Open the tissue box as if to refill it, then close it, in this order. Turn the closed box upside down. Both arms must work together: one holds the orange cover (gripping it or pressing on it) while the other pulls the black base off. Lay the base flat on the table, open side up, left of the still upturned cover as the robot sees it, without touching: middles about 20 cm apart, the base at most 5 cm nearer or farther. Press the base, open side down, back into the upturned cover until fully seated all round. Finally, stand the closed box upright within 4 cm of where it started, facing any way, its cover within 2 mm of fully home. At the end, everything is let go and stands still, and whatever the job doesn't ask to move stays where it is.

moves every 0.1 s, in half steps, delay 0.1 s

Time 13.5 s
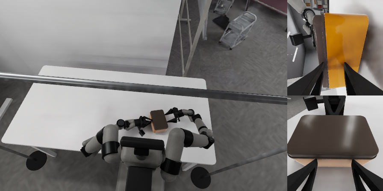C558 R547806384409537480478500598061e593741321 L519804377595522521478597495038e416766313

R462504486499490506500 L514488492499500498512e509514486
R465504486499490506500 L514490492498500497516
R466504485499492506500 L514494492497500500511
R466504485499492506500 L513496490497502502516
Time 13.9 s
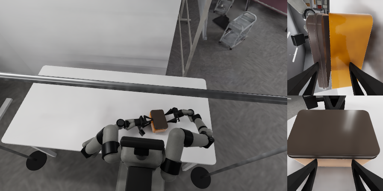C558 R547806384409536480478501598061e593740322 L519803377595523521477597495058e416767311

R468502487499492506500 L513498490495502504511
R466502485499490506500 L510500490497502502506
R468502487499492506500 L510504490
R468502487499492506500 L510504490
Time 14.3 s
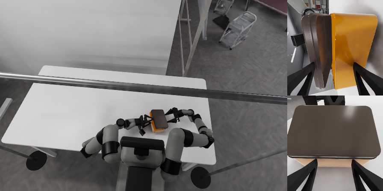C558 R547806384409536479478501598061e593740322 L519802377595525520476597495070e416767312

R468502487499492506500 L510504490
R468502487499492506500 L509504488
R468502487499492506500 L509504488
R468502487499492506500 L510504490
R468502487499492506500 L510504490
R466502488501492504500 L500502490494500512506
R465502486500494503500 L490498490491500522506
R465500486 L483488488492502529491
R468500487501496502500 L480484490492502533489
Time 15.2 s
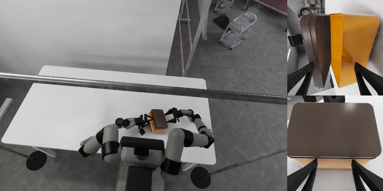C558 R545807384409536480478500598061e593740322 L518800377592534520467594492073e413764312

R474498489 L492484493494500522478
R483498490 L505486496496500508485
R490498493 L515488496496500495479
R487498492 L516488498498500487488e505500506
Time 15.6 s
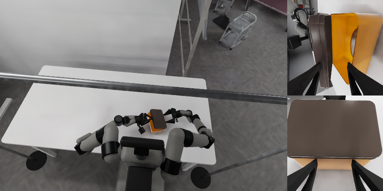C558 R543807383409536480479500598061e593740321 L517796377588544519456590491046e409759314

R487498492 L520484497500498477486e510508503
R487498492e496494508 L520490497502498473493
R491498494e496492511 L520494500504498472489
R494498499 L518500501503500470493
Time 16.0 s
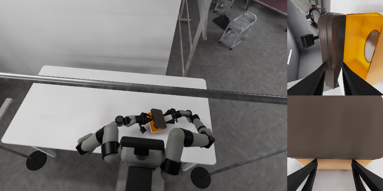C558 R543807382409537479478501597062e593739321 L521790377594528520472596494028e411761315

R496496501 L520498503502500473490
R496496501 L524494505502498476493
R496498501500498500500 L532492506503498480500
R497500500 L535496506500500483500
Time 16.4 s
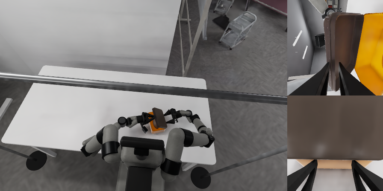C558 R543807382409537479478501597062e593739322 L525786379597508521492600499017e417767314

R498504501 L543496508499500488495
R498506501500500500500 L549494508500500493495
R497506500 L552494509498500497485
R500506500 L553494508498500497487
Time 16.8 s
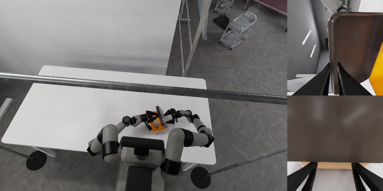C558 R543808382410537479478501597062e592739323 L534780381598497521503600501010e425772315

R498506501502500499500 L543500508498500501494e541520504
L535500506500500500494e534518502
L520506503497500500495
R502498503 L506508501
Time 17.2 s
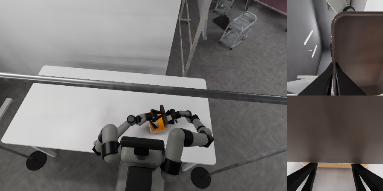C558 R542809382410537479478502597062e592740323 L542778382598495521505600501005e432775317

L500510500
L500510500
L500510500
L500510500
L500510500
L500510500
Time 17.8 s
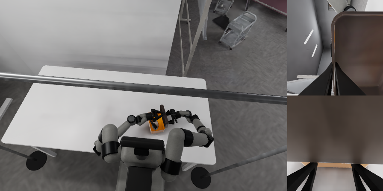C558 R542809382410537479477501597062e592740323 L542778383598495521505600501004e433775317

L499508498
L499508498
R497500500 L499502498
R494500499 L499498498
R493498500 L500488497
R492498499 L500478497
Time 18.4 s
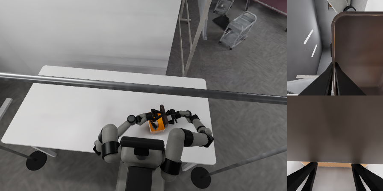C558 R542809382410538479478501597062e592740323 L542778383598496521505600500004e432775317

R494498499 L500466497
R494500499 L502456496
R498502497 L492444499500500513496
R498506494 L480438503496500528496
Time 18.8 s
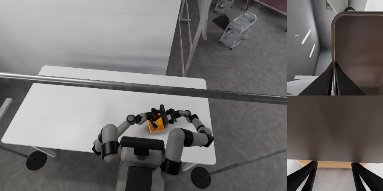C558 R541808383410537479477499597062e592739323 L542775382598500521500600497004e430774318

R498506494497504500500 L469444506495502544496
R498504494 L461464514492500553496
R508504494 L448480514492500556496
R519506496 L437486510492502556496e437402553
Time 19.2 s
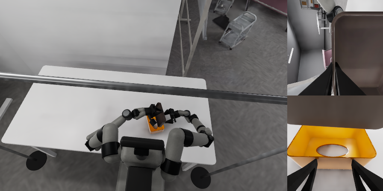C558 R540808383409537480478498598062e592739323 L535770383592534519467594490004e420764323

R516506495 L424502509492502559496e439392549
R514506495 L419510509492502559496
R510508493 L417526500491502557496
R508508494 L414538499489502558496
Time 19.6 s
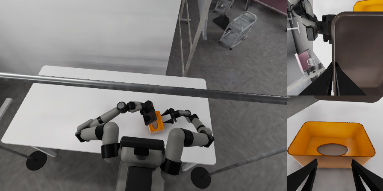C558 R540807383409537480478498598062e592739323 L519774387569571515431571483004e410746332

R507508492 L414552499488504557496e485428524
R507508492 L412564503488502557496e495440524
R506506495e499492506 L415582504489500558496
R504506495e499492506 L428588504491502557496
